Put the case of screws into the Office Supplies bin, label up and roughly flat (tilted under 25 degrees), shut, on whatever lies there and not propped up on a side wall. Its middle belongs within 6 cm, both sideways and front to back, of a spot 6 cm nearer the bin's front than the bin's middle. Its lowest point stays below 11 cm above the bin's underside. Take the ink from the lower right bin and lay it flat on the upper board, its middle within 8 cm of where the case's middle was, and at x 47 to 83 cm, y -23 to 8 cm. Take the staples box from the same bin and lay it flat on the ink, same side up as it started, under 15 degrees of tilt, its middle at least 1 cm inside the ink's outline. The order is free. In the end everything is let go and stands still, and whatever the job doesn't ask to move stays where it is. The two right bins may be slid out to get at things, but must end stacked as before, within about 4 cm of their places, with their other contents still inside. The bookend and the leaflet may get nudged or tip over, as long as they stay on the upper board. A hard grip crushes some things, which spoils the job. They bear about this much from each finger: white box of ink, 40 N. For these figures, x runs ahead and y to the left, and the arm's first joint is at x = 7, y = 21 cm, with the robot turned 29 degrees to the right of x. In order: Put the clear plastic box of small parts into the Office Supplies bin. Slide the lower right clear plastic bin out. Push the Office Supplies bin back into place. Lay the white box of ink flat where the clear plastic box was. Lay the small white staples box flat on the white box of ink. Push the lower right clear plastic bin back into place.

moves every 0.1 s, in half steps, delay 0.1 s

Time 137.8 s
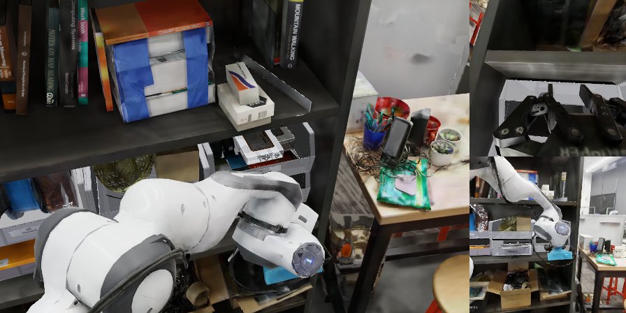C543 R524743451484561578403504477049e459636342

R495432391499500508500
R489450427501502510500
R487472455501502510500
R485492477499502508500
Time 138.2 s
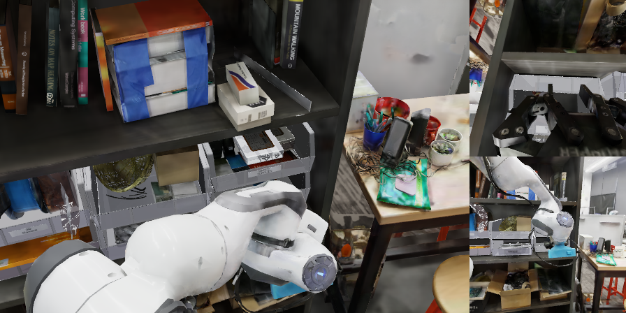C543 R525733437484561578403504477049e464632321

R491508487498502506500
R496514494496504506500
R498514496494504506500
R500510498496504504500
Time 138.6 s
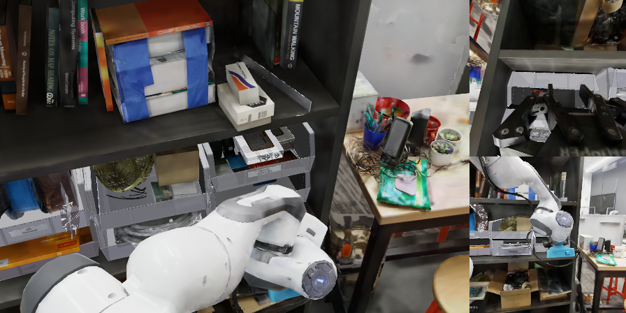C543 R524732435483559579403502477049e465632315

R502508498
R504504500
R504504498
R506502498
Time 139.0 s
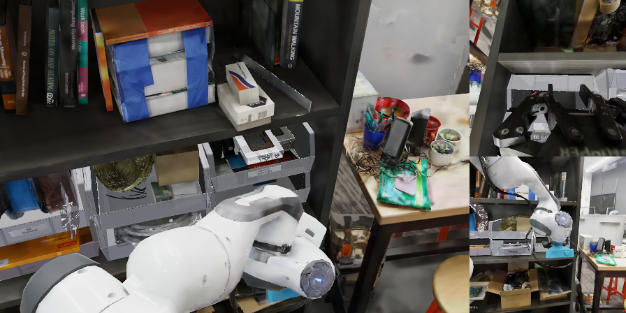C543 R523733435483560578402501478049e465632315

R504502500
hold
hold
hold
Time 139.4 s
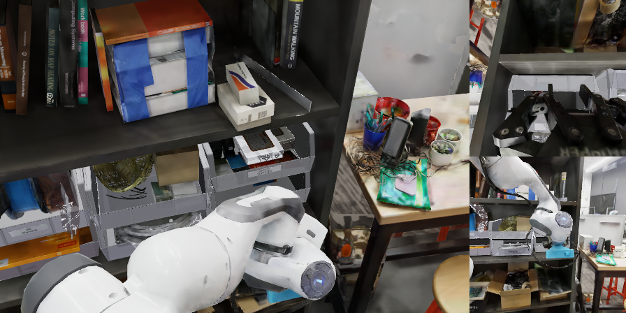C543 R524733435483560578402500478049e465632315

hold
hold
hold
R502498502
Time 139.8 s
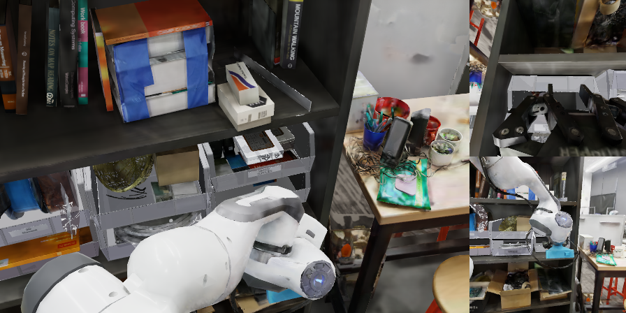C543 R524734435483561578402500478049e465632316

R502498502
R502498502
R502498502
R502498502
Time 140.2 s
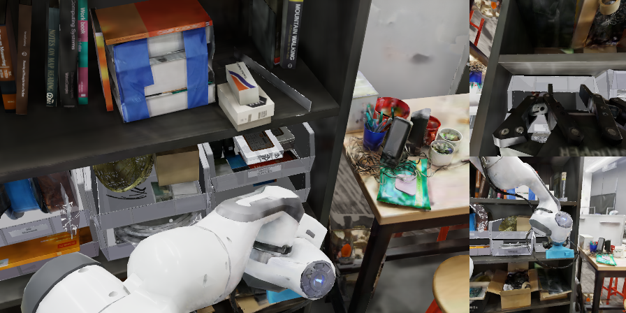C543 R524734435483561578402500478049e465632316

R502498502
hold
hold
hold
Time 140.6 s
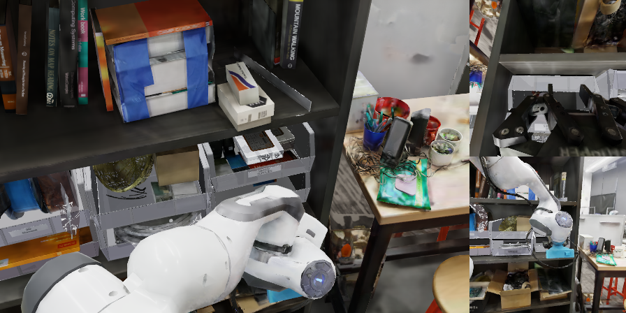C543 R524733435483561578402501478049e465632316

done
